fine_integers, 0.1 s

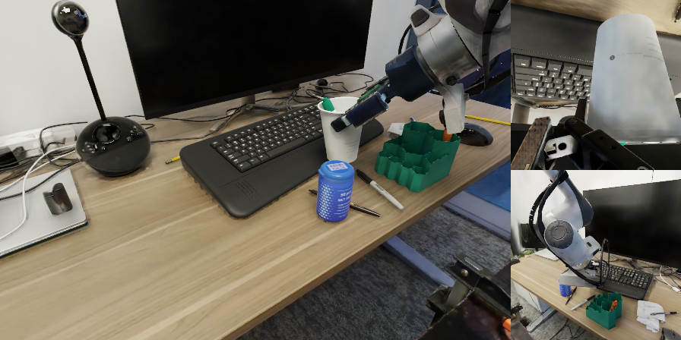R 649 60 132, 63 37 -68, -50 86 1, 83. Camera 252 455 368, 75 -39 -54, -48 -87 -4
64893,6009,13182,-6055,22595,2724,8293

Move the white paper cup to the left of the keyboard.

65841,10768,13165,-6553,22480,2911,8275
